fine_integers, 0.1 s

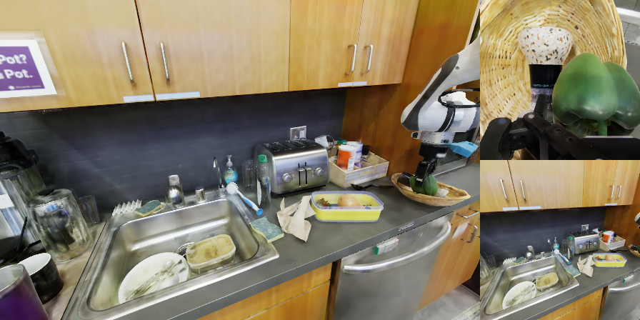R 395 -293 86, -2 6 -100, -25 97 6, 87. Camera -17 600 485, 89 -30 -34, -34 -94 -6
39464,-29275,8625,3958,-31036,-992,8713

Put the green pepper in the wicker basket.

39485,-29183,8815,3963,-31074,-1031,8707
